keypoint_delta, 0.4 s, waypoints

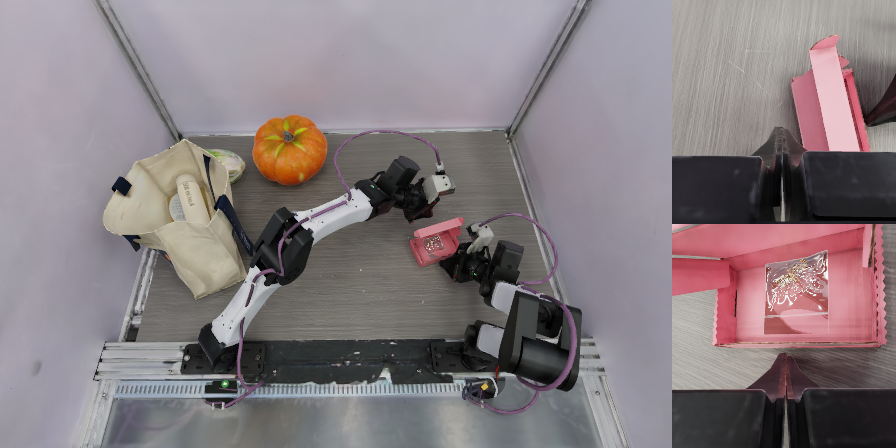R 284 941 417, -46 52 72, 88 35 31, 0. L 240 855 525, 85 52 12, 15 0 -99, 0. Camera 962, -2 87 50, 100 2 0

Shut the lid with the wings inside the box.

R499500504500500500500500500 L504503484500500504499500503
